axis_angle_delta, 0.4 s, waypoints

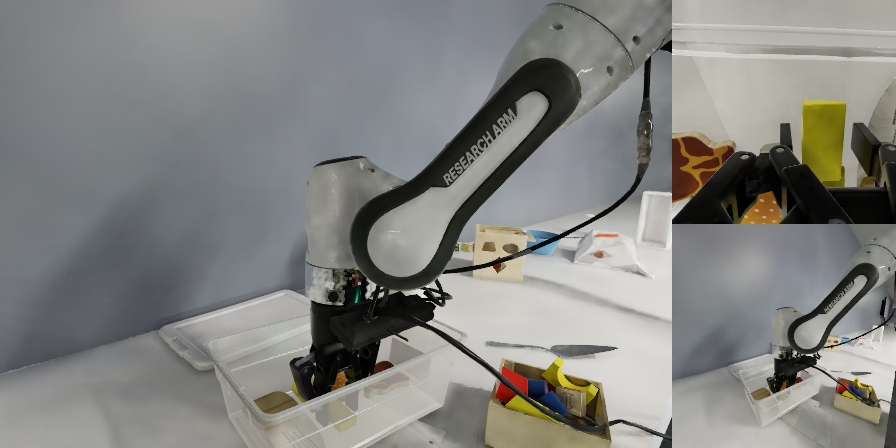R 510 253 22, 0 0 -100, 8 100 0, 48. Camera 154 592 381, 72 -67 -19, -68 -74 2

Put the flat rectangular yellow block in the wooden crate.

position: 0.2 0.1 0.0; rotation: 0.68 -0.72 -0.11 0.1; gripper: 4.4
